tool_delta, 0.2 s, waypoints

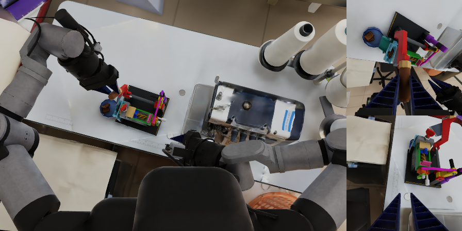R -5 1019 94, -68 67 28, 20 -20 96, 21. L -192 947 252, 34 92 -20, 93 -31 18, 21. Camera 1159, 0 98 18, 100 0 0

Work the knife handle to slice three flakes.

R500500500500500500501 L503501499500500499479
